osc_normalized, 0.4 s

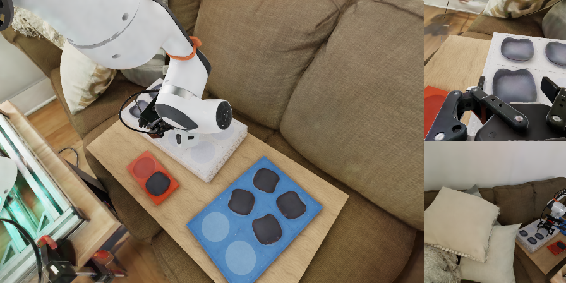R 417 -11 283, -21 82 -54, 97 26 1, 87. Camera 278 -518 880, 30 42 -86, 70 -71 -11

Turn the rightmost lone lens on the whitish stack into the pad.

[-0.003, -0.004, 0.002, -0.004, -0.006, 0.000, -1.00]
